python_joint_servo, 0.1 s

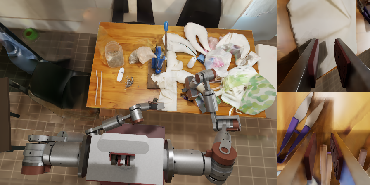R joints 138 -63 -116 -82 41 116 -80, 473 -384 23, 0 -1 -100, 98 19 0, 16. L joints -93 -112 159 -87 7 64 -67, 369 -194 27, 29 -65 -70, -13 -76 64, 17. Camera 28 -49 1312, 31 2 -95, 6 -100 0
right.servo_j([2.408, -1.105, -2.025, -1.424, 0.720, 2.024, -1.394])
right.gripper.move(0.016)
left.servo_j([-1.630, -1.960, 2.770, -1.516, 0.127, 1.109, -1.173])
left.gripper.move(0.017)

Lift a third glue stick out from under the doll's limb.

right.servo_j([2.403, -1.102, -2.029, -1.422, 0.717, 2.013, -1.395])
left.servo_j([-1.631, -1.960, 2.771, -1.510, 0.128, 1.106, -1.172])
left.gripper.move(0.016)
